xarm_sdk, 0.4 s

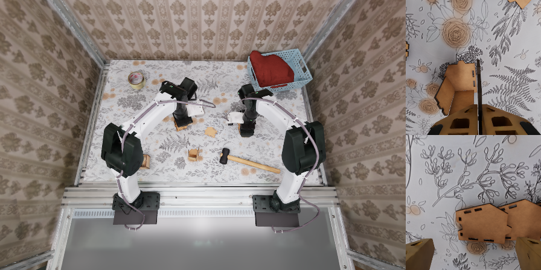R 348 -180 50, -5 1 -100, 100 -3 -5, 66. L 350 108 101, 4 -5 -100, -93 -37 -2, 2. Camera 23 21 850, 33 0 -94, 2 -100 1
right.set_servo_cartesian([348.0, -179.5, 49.9, -176.9, -0.4, 88.4])
right.set_gripper_position(605)
left.set_servo_cartesian([349.6, 107.5, 100.6, -179.0, -3.4, -68.3])
left.set_gripper_position(20)

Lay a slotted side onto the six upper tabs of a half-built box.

right.set_servo_cartesian([353.8, -178.3, 49.8, -178.7, 0.5, 88.9])
right.set_gripper_position(608)
left.set_servo_cartesian([340.9, 123.6, 88.9, -180.5, 1.0, -66.2])
left.set_gripper_position(0)
